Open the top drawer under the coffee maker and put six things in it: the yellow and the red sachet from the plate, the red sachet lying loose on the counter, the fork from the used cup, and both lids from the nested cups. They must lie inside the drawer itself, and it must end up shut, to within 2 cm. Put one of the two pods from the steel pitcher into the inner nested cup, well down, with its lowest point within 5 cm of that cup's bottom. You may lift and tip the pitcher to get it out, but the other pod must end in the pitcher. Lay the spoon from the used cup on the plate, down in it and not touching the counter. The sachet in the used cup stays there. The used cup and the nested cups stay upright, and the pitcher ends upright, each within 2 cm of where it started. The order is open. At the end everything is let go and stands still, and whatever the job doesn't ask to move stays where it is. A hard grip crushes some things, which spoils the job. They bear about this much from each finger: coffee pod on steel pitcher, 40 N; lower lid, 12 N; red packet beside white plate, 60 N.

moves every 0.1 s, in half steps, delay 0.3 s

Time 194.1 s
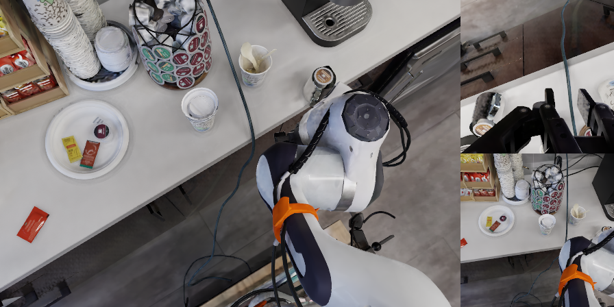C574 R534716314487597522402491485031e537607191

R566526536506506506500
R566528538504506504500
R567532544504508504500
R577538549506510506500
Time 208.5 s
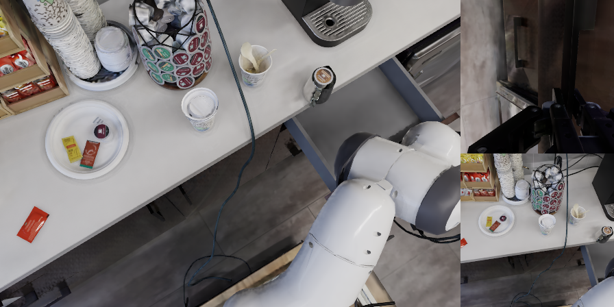C574 R620803319465575555462434565015e565664280

R496498500
R496498498
R498496494
R498496494
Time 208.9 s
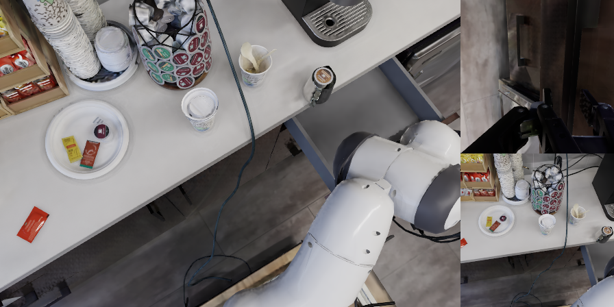C574 R621804319466577555460436566035e564664281

R496496494
R496496498
R496496500
R498494502
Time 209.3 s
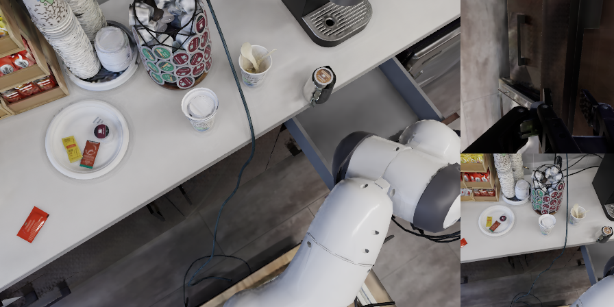C574 R621804319466577554459436565035e564664281

R507474490
R515452477
R517412461500498500518
R513378447500494498518
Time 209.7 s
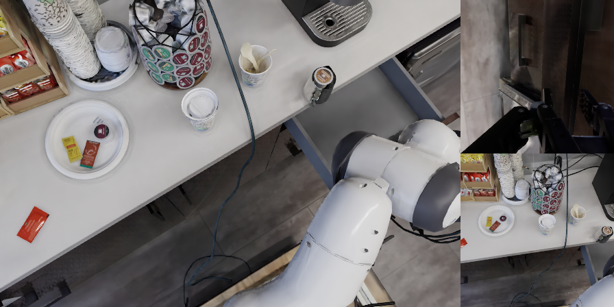C574 R621804318467577554459436565035e564663281

R481354455500490494515
R448344467501486492505
R399358484499480488500
R366374495499478486500
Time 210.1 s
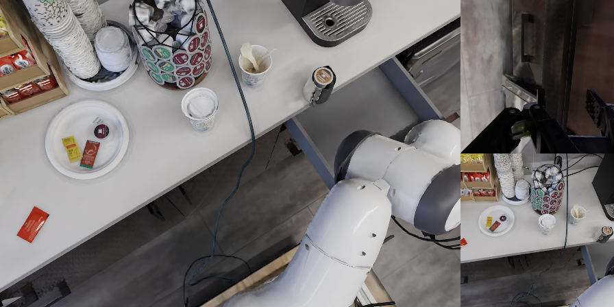C574 R626792312468578553457438565053e561655279

R360406499497478486500
R366428495497480488500
R382442491497482488500
R419456487497486490500
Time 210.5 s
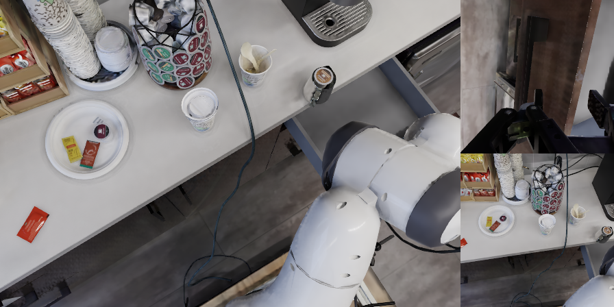C574 R613774312468580551447441560053e551638274

R427460487499486490500
R425460489499484490500
R416460491499484490500
R432464494499486492500
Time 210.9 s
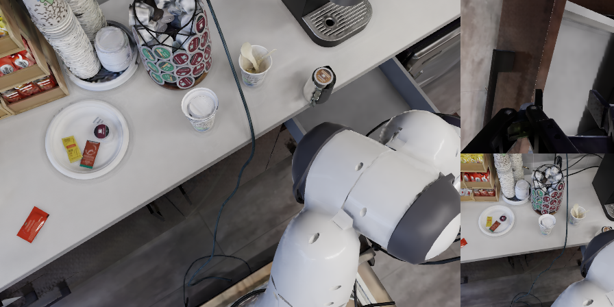C574 R597769312469583547439445557053e539626269

R428464497499486490500
R426464497499484490500
R416464497499484488500
R434468498501486490500
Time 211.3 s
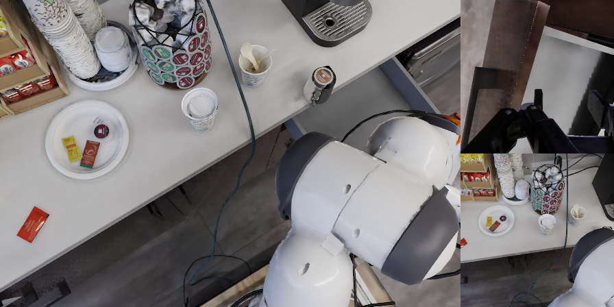C574 R585766311469584544434448554053e534619263

R430468498501486490500
R426470499501484490500
R418472501499482490500
R434474504501486492500
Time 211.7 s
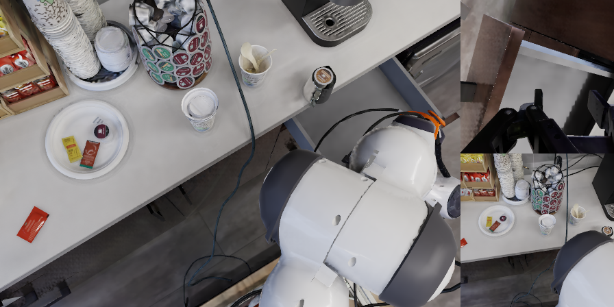C574 R573764311469586540428451550053e529614256

R432474504501486490500
R430474506501486490500
R417474507499486490500
R433476508501490492500
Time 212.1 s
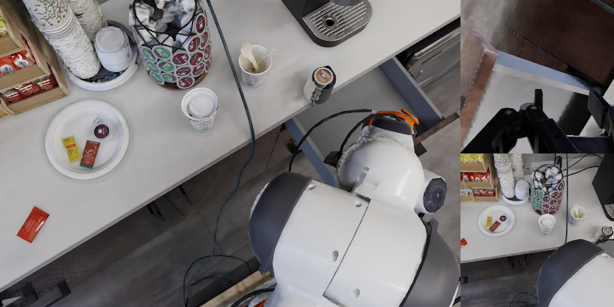C574 R562763311469588537423454544053e527610249

R431474510501490492500
R429474510501490490500
R421474511501490490500
R437476512501494492500
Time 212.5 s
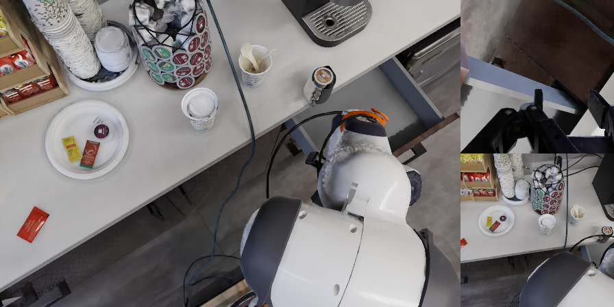C574 R549762310470589533418458538053e525608244

R433476514501494492500
R429476514501494492500
R419476515501492490500
R435478516501494492500
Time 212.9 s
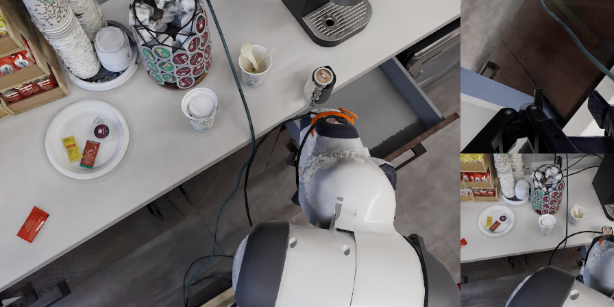C574 R538761310471591530414461532053e523606240

R431478516501494492500
R429478516501494492500
R421476515501492490500
R435478516503494492500
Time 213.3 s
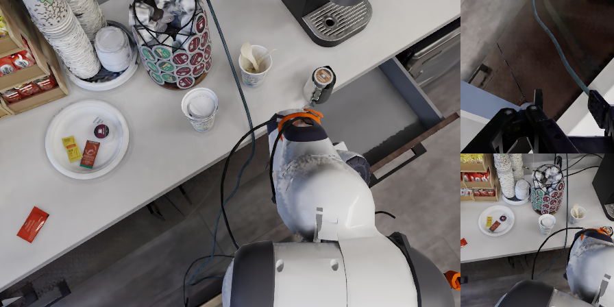C574 R526760310472592527410465527053e521606238

R431478516503492490500
R429478516503492490500
R419476517501490490500
R433478516501492492500
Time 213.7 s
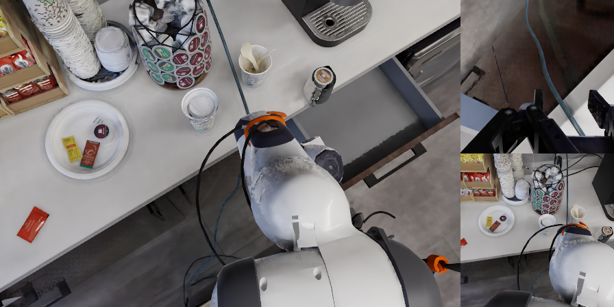C574 R514759310473593524408468521053e518605237

R429478518503492492500
R427478517503492492500
R417476519503490490500
R431478520503492492500
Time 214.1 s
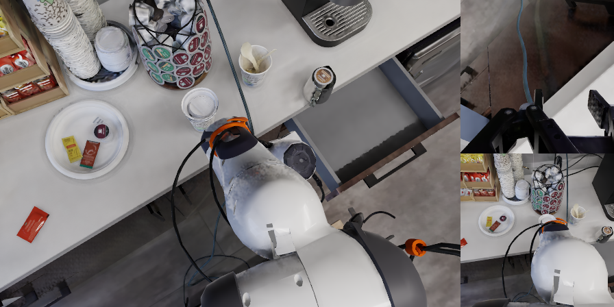C574 R503758310475595521405472516053e515605236

R425478519503492492500
R421480521503492492500
R412480522503490492500
R426482521503494492500
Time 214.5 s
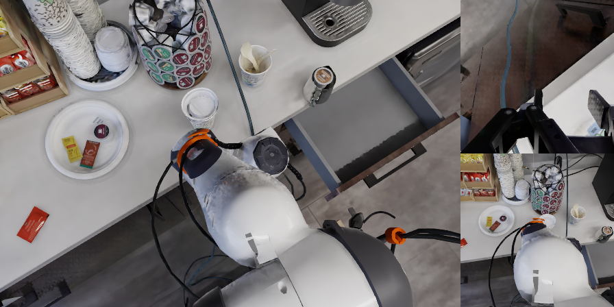C574 R491757310478596519403476509053e512605235

R422484523503494492500
R416484525503492492500
R406484526503490492500
R420488525502494494500
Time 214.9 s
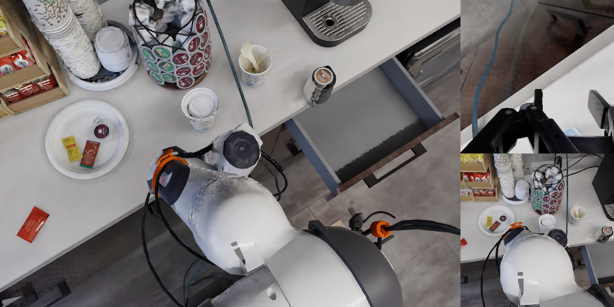C574 R480756310480597516402480503053e511605234

R416490525500494494500
R410492524500492494500
R400492526499490492500
R416492525498492494500
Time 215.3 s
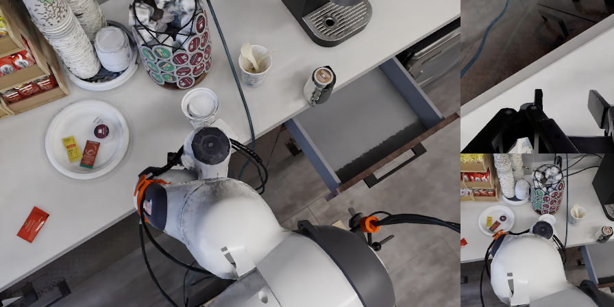C574 R469754310483597515402483497053e509606234

R416494527498492494500
R414492529499490492500
R402492530499490490500
R418492529499492492500
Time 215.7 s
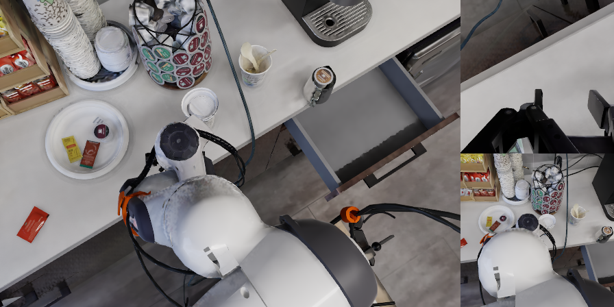C574 R457753310484598513401486491053e505607235

R414494529499492492500
R412494530499490492500
R402492532499490490500
R416492531499492492500
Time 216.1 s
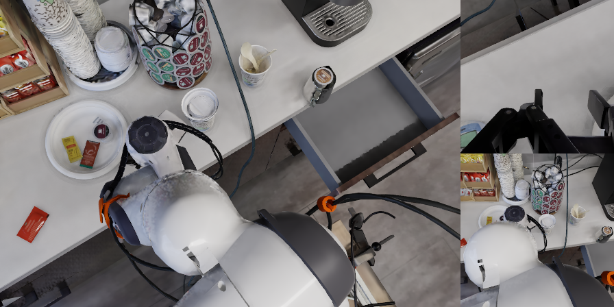C574 R446752311487598511402489484053e500608237

R410494530499492492500
R408494532499490492500
R398492536499488490500
R414494533499492492500
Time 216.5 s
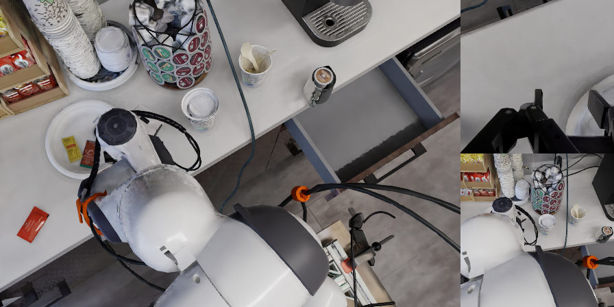C574 R434751312489599509403491478053e495610238

R410494534499492492500
R407494538499490490500
R399492540499488490500
R413492539501490492500
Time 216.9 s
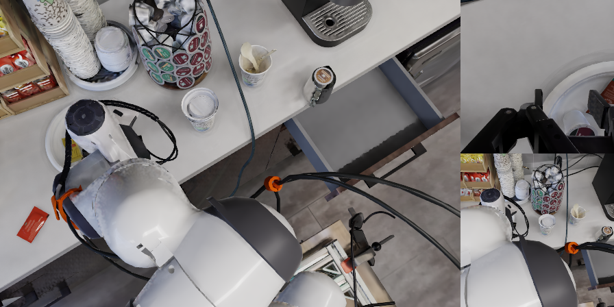C574 R423750313491599506404493471053e489613240

R411494540501490492500
R409494542499488492500
R401492546499486490500
R415492543499488492500
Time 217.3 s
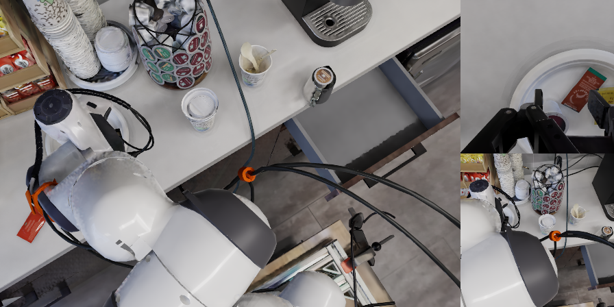C574 R411749316494600504406495465053e483618243

R417494549500488494500
R423496549498486494500
R425496549498486494500
R431494548498488494500
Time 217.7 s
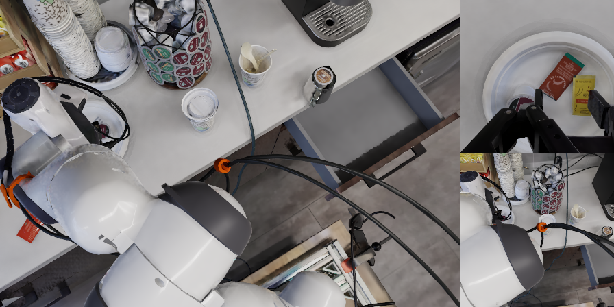C574 R400747319496600502408497460053e477623246

R439496544500490494500
R455498539500492496500
R468506534500494496500
R476510531
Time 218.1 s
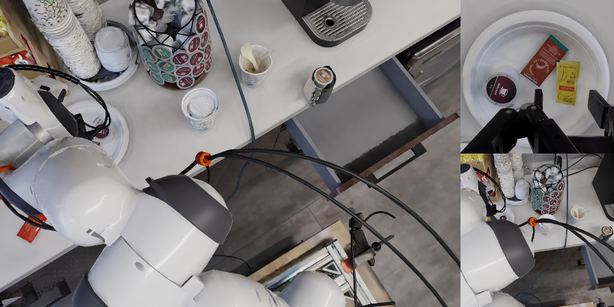C574 R391747322498600500411498455053e472629249

R478514529
R478514527
R480514525502496498500
R480512525
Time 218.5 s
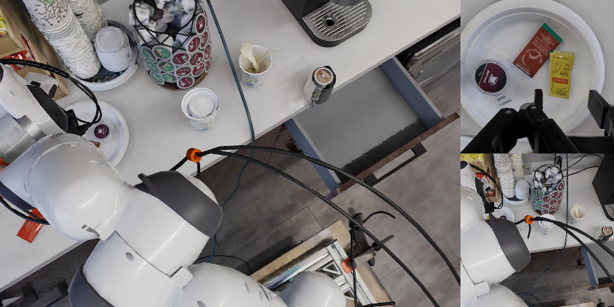C574 R388748324499600499411499454053e469633251

R483510523
R485504523
R487500521
R489496519
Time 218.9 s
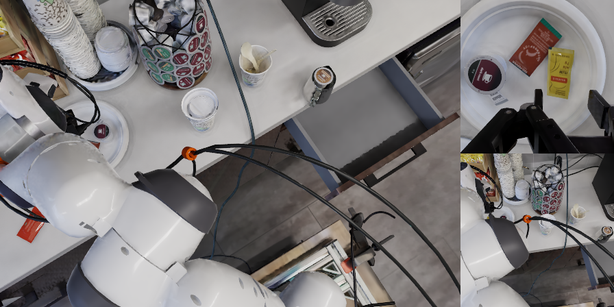C574 R387751324500600499412499453053e468635252

R491494519
R491494519
R493496516
R495500512
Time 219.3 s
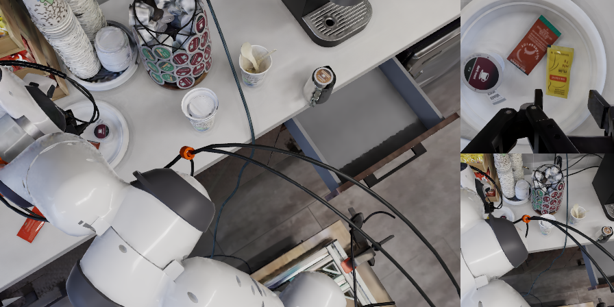C574 R386751325500600500412500453053e467636253

R498502506
hold
hold
R500498496
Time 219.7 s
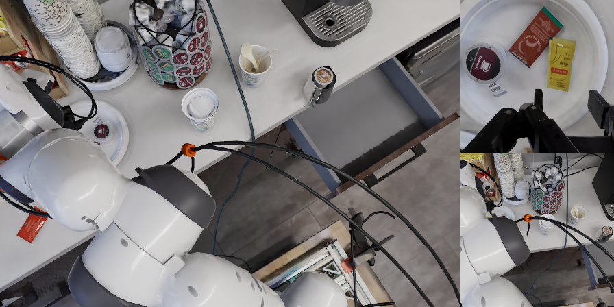C574 R385751327500600500412500452053e467637254

R500498496
hold
hold
hold
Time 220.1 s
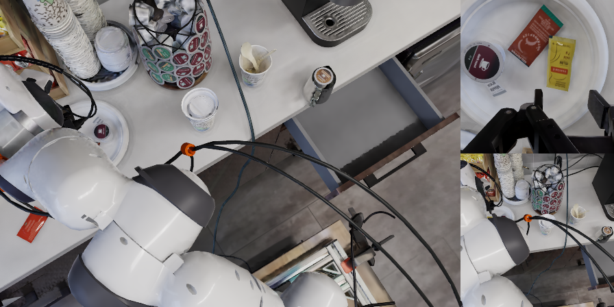C574 R385751327500600500412500452053e467638254

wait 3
R502514494
R503528492500502500500
R503554490500504500500
R501572492500506500500
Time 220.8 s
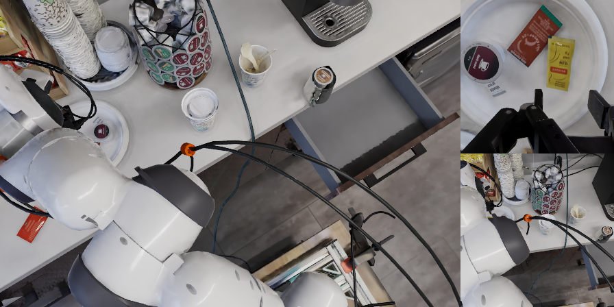C574 R385751327500600500412500452053e467638254

R498568496
R496564500
R494554502
R494540504
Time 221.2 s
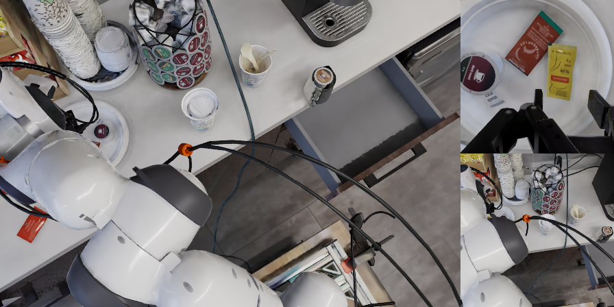C574 R385758325502600499411501454053e466640255

R492534503
R492530505
R492524505
R492520505
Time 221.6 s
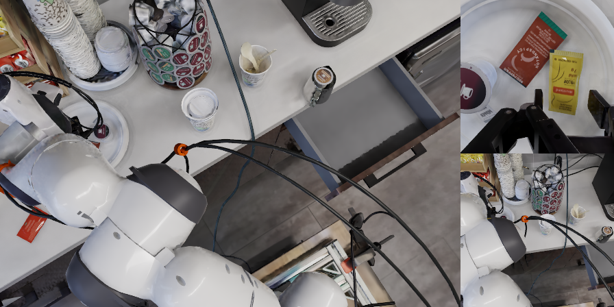C574 R386765325502600499411502455053e464643256

R492518505
R492518505
R492518505
R492520507
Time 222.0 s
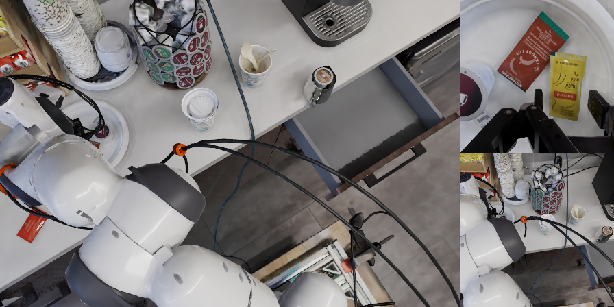C574 R386767325502600499411502454053e463644256

R492520507
R492520507
R490518507
R490518507
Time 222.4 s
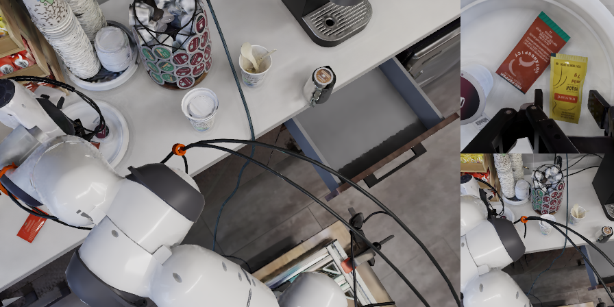C574 R386768325502600499411502454053e463645256

R490516507
R490514507
R490512507
R490512507
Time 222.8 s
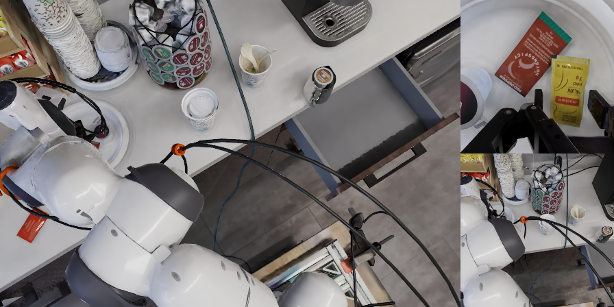C574 R386770325502600499411502454053e463645256

R492512505
R494512504
R496512502
R498510502
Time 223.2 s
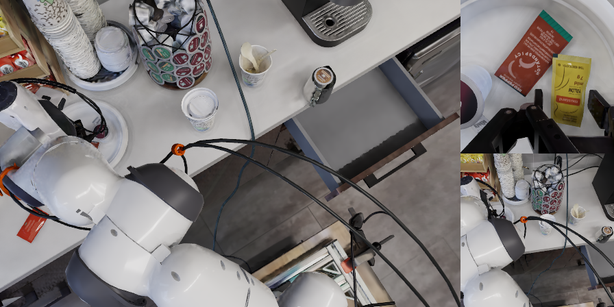C574 R385770325501600500411501454053e463646256

R498510500
R498510500
R498510500
R500510500
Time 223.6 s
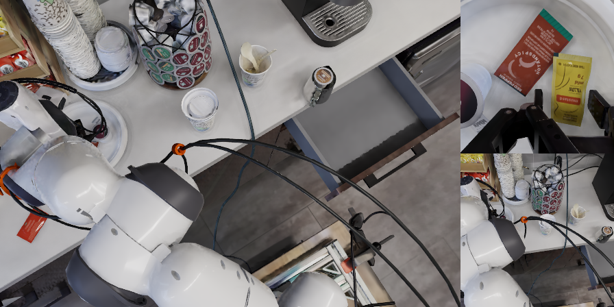C574 R385770326501600500411501455053e463646257

R500510500
R500510498
R500510498
R500510498
R500510498
R500506498
R500502498
R500502498500500500460
R500502498500500500460
R504504498500500500460
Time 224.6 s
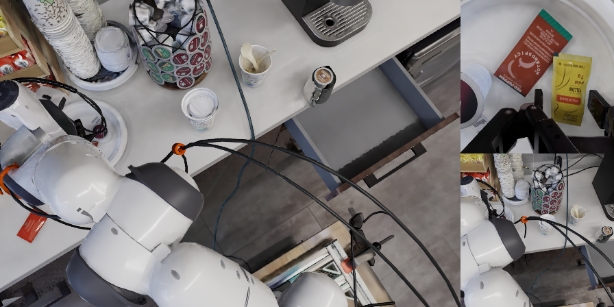C574 R385770326500600500411500455053e463646257

R508506499498500498461
R506506494498498498465
R506506494498498498465
R506506494498498498465
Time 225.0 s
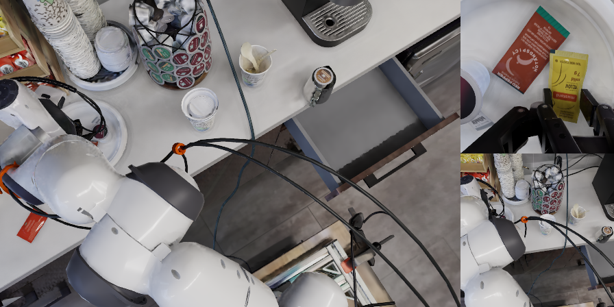C574 R384769326499600500410500455035e463646257

R506506494
R506506494
R506506494
R506506494
R506486494
R506464494
R506444494
R506424494
R510426493
R515436491
R517452489
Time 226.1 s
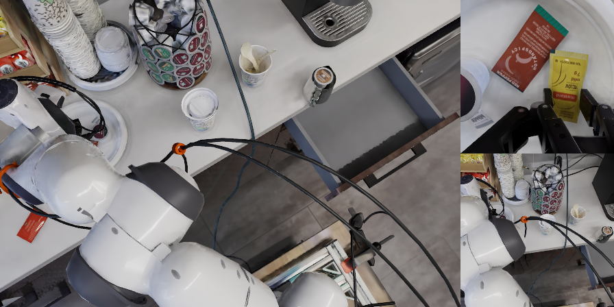C574 R383768327499600501411499455035e463646257

R519464489
R519468489
R517470491
R514476493
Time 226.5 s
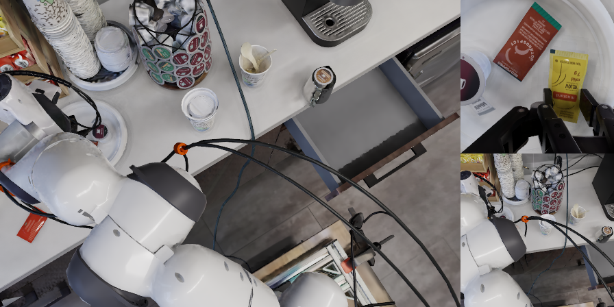C574 R383763327499600500411499455035e464643256

R512486495
R512498497
R508504499
R504506502
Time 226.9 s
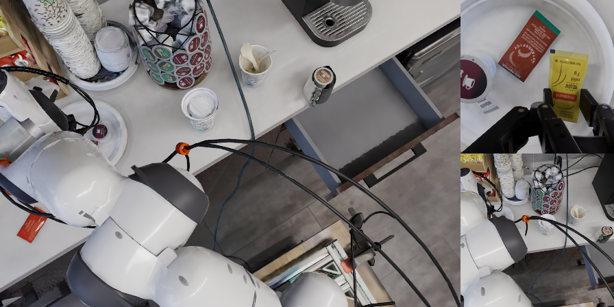C574 R384759326500600499410499455035e465642256

R498504504
R496502506
R494500506
R494500506
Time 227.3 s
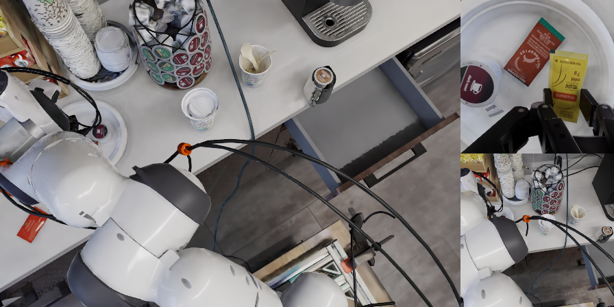C574 R385759325501600499411500455035e466640255

R494500506
R496502506
R496502504
R496502504
R498502502
hold
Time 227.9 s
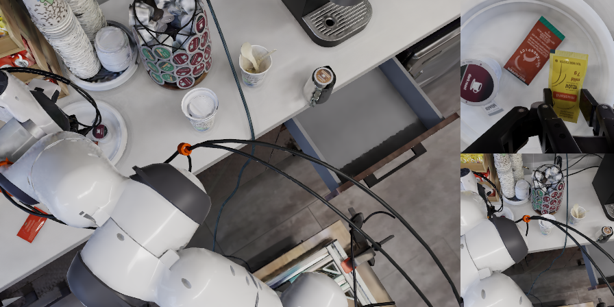C574 R385759325500600499411500455035e466640255

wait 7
R502480502
R506456502
R534420502
R562390500
R600376496
R629376490
R609412481
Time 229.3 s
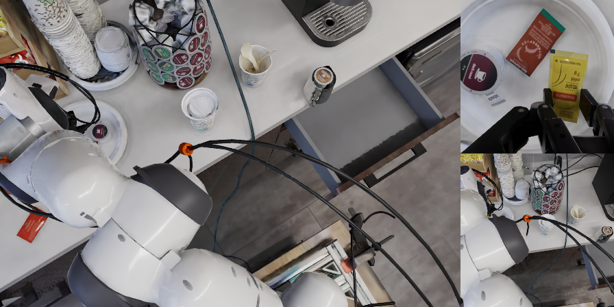C574 R386753328499600501411500455035e468637254

R608434475
R602452470
R606458473
R586466475
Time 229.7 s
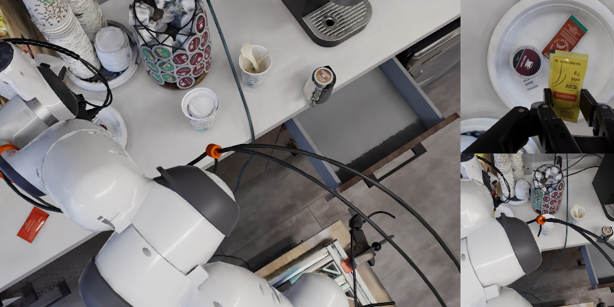C574 R399738331499600502411500455035e476627251

R590464478
R595464480
R605464481
R587470482
